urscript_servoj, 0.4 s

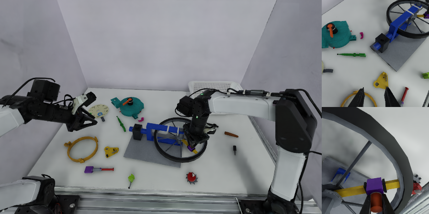R joints 47 109 84 -65 -4 110, 233 -134 91, -6 5 -100, -89 -45 3, 15. L joints -5 58 50 -45 34 37, 250 282 212, 44 -60 -67, -81 -59 -1, 22. Camera -174 11 666, 75 0 -66, 2 -100 2
servoj([0.8140, 1.9062, 1.4670, -1.1348, -0.0733, 1.9173]) # right
rq_move(216) # right
servoj([-0.0959, 1.0118, 0.8746, -0.7853, 0.5911, 0.6461]) # left
rq_move(196) # left

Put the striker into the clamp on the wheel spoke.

servoj([0.7824, 1.8968, 1.4735, -1.1473, -0.0087, 1.9979]) # right
rq_move(235) # right
